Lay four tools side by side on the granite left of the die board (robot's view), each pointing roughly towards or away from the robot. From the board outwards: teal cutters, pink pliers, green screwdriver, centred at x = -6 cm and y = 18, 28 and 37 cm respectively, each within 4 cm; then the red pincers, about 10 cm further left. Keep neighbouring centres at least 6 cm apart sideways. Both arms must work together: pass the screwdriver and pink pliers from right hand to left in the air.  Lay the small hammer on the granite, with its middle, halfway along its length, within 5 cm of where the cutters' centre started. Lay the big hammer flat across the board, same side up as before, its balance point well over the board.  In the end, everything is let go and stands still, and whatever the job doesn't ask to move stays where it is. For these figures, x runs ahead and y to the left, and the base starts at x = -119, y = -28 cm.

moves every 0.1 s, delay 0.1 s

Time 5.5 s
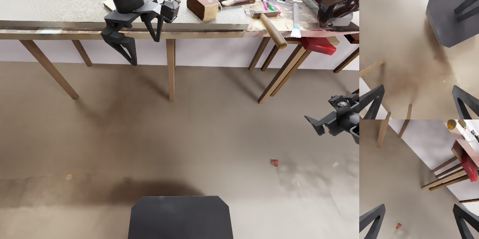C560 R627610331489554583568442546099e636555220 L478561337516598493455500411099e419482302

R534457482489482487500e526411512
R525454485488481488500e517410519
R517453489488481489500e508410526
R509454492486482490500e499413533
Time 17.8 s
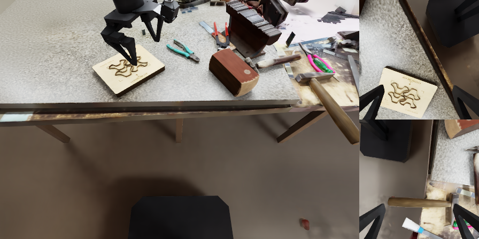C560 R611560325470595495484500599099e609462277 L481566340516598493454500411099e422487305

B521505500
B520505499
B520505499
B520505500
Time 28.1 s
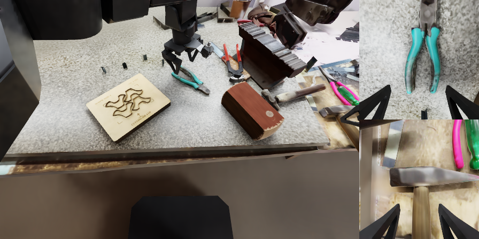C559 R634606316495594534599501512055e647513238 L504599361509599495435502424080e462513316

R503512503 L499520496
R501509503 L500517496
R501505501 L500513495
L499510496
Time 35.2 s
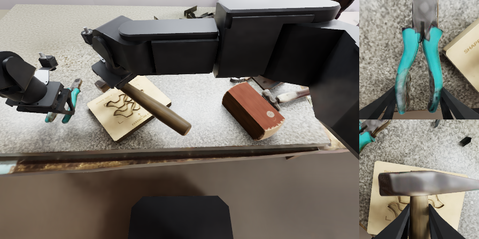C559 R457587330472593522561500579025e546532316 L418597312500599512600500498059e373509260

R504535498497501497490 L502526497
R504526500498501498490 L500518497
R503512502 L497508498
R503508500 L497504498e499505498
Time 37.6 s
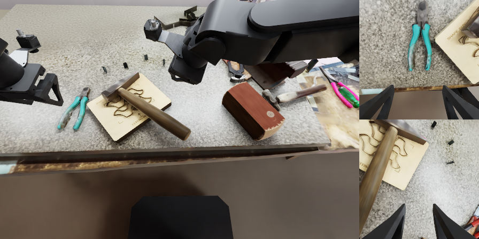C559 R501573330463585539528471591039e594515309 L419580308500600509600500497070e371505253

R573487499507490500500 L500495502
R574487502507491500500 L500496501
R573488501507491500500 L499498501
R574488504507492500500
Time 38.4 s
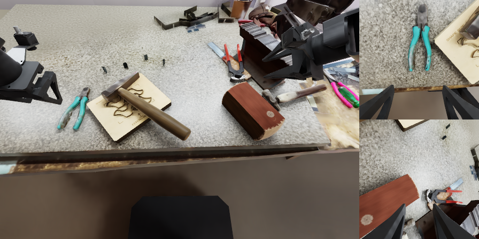C559 R555567328447577535494455589039e637505267 L419579309500599511600500497070e371504252

R576492511504494502500
R576498513501494502500
R576502514499493502500
R571509516495493502500
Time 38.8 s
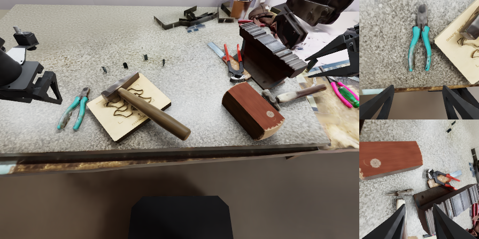C559 R582568330439575526479453586039e642505255 L419579309500599511600500497070e371504252

R567516515492494502500
R547525513490495500500e491506528
R526531512489496499500e488508535
R500534507489496499500
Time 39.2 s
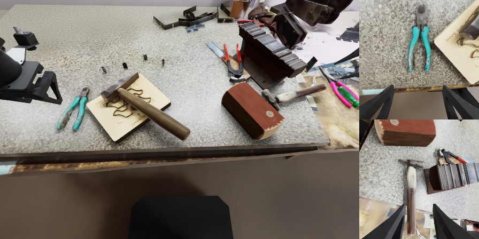C559 R606575334436576511471462588039e641506260 L419579309500599511600500497070e371504252

R488534507489499497500
R483528502491499498500
R485519501494499499500
R493507501
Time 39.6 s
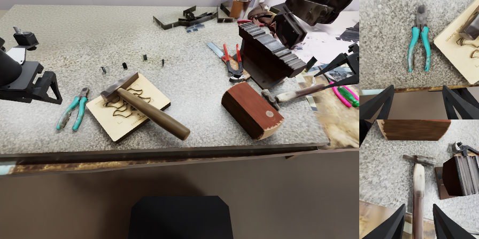C559 R602586335438579500467474591039e636510271 L419579309500599511600500497070e371504252

R497502501
R497501501
R497501501
R497501501
R497500501
R497500501
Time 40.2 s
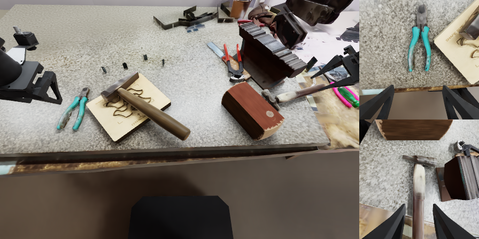C559 R601587335438579499467476591039e635510272 L419579309500599511600500497070e371504252

hold
hold
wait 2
R497505500
R493510499
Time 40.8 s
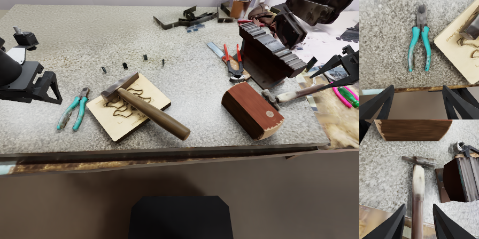C559 R601588336438579499467476591039e635511273 L419579309500599511600500497070e371504252

R488517498
R484519499
R481520500
R480520499
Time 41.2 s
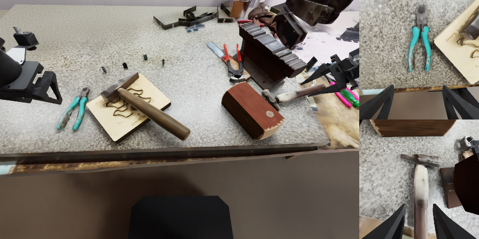C559 R598595335439579499468477592039e634514275 L419579309500599511600500497070e371504252

R482516499
R484512499
R487508501
R488506500
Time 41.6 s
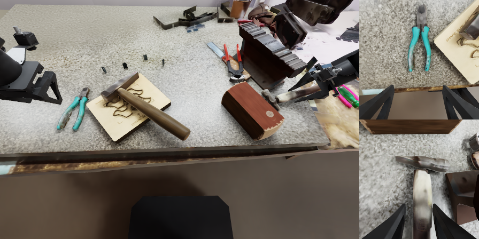C559 R592602335439579498468477592039e633517277 L419579309500599511600500497070e371504252

R492502500
R495499500
R496497501501499501493
R496497501501499501493
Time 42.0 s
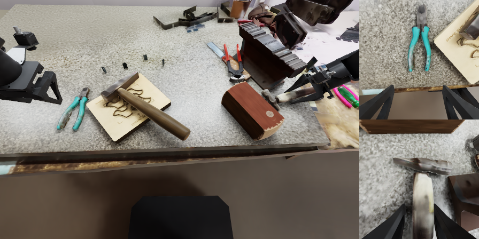C559 R591604335439579498468478592038e632518278 L419579309500599511600500497070e371504252

R496497501501500501486
R497498500501500501486
R497498499501499501486
R499499499501499500486
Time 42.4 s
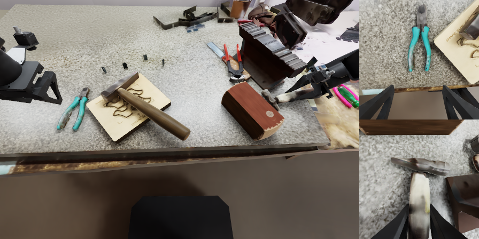C559 R590604335439579499468477592028e632519278 L419579309500599511600500497070e371504252

R499498499500500500493
R501498500500500500493
R502499501501500500493
R502499501
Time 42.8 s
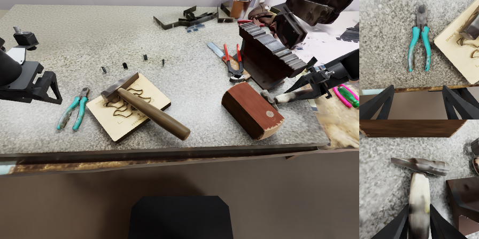C559 R589604335438579498468476592028e632518278 L419579309500599511600500497070e371504252

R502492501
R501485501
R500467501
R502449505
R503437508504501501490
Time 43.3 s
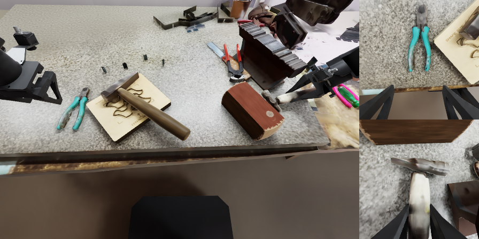C559 R589598333440580495466480592028e633516277 L419579309500599511600500497070e371504252

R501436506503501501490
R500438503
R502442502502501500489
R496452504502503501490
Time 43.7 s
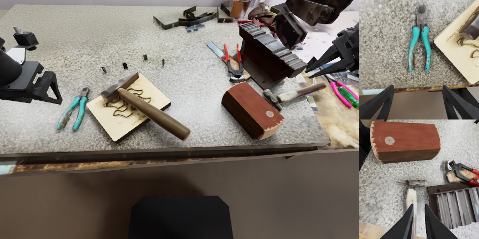C559 R589575334439579497467478592013e635507272 L419579309500599511600500497070e371504252

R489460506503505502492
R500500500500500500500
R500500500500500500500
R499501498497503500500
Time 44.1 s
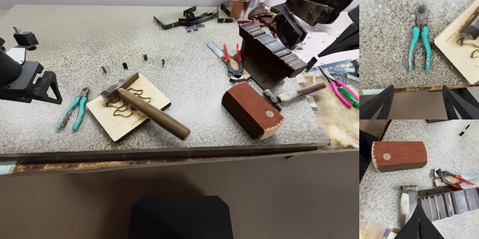C559 R586564336437578500469475592000e635504270 L419579309500599511600500497070e371504252

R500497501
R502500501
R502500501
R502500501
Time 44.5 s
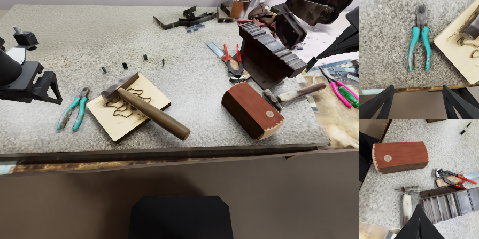C559 R585564335437578500471476593000e635504271 L419579309500599511600500497070e371504252

R507504501500500499540
R512509501501499498540
R523520501500499497533
R534529499499499497513
R540537497498501496500
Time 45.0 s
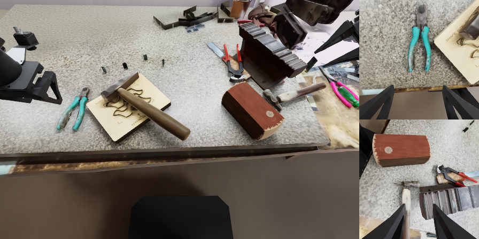C559 R590567336439579499466474591040e635504271 L419579309500599511600500497070e371504252

R543539496498501496500
R531539496498501497500
R519541497498503497500
R505533496
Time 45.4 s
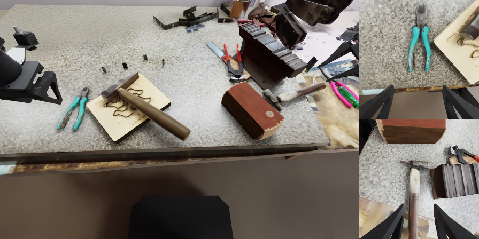C559 R602581337442582499464475590042e635507272 L419579309500599511600500497070e371504252

R498524496
R497511499
R498505500
R499501501
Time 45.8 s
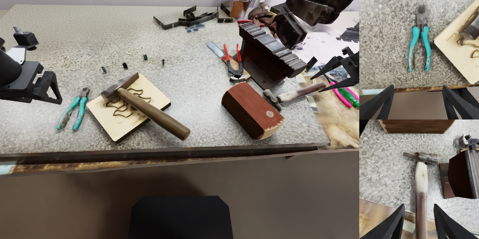C559 R603589335443582499465477591042e635510273 L419579309500599511600500497070e371504252

R499501501
R499501502
R499501502
R498501501
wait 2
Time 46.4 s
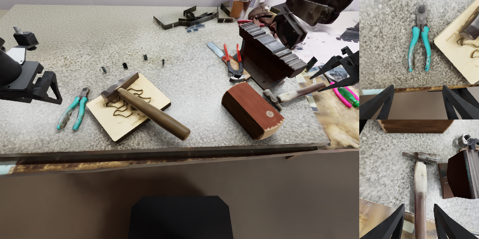C559 R602589336443582499465477591042e635511273 L419579309500599511600500497070e371504252

hold
R496506499
R492511499
R486518499
R482520500500498501500
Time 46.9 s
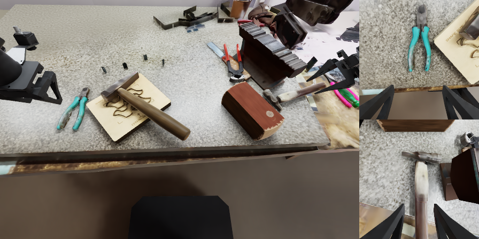C559 R601592336444583499466478591042e634512274 L419579309500599511600500497070e371504252

R480522499
R480522499
R483518499
R485515499
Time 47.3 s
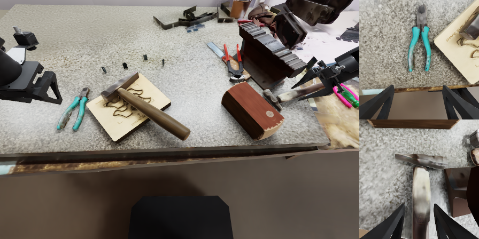C559 R595601336443582498465478591042e633516277 L419579309500599511600500497070e371504252

R488511500
R490509499
R493505499
R494505498
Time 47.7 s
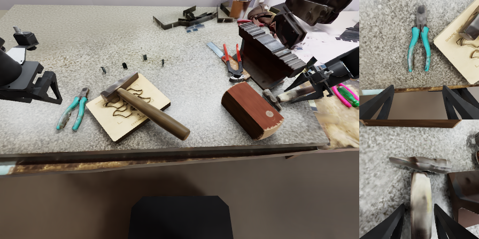C559 R592604336443582499466477591042e632519279 L419579309500599511600500497070e371504252

R495505498
R495505497
R495505497
R495505497
R495505497
R496505497
R495505497
R495505497
R495505497
R495505497
R495505497
R495505497500499500493
R495505497500499500493
R496505497500499500486
